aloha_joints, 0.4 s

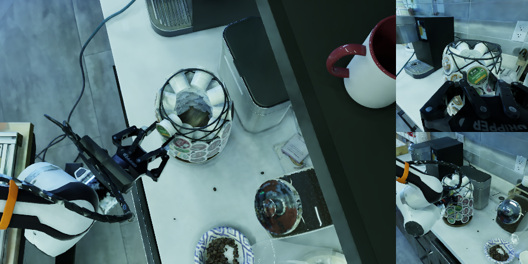R joints 0 -10 3 -149 119 128 35, 547 169 247, 65 73 -22, 75 -66 0, 48. Camera 628 -86 1157, 0 27 -96, 100 0 0
[0.008, -0.170, 0.046, -2.592, 2.071, 2.235, 0.609, 0.53]

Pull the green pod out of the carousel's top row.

[0.008, -0.146, 0.045, -2.572, 2.070, 2.231, 0.605, 0.42]
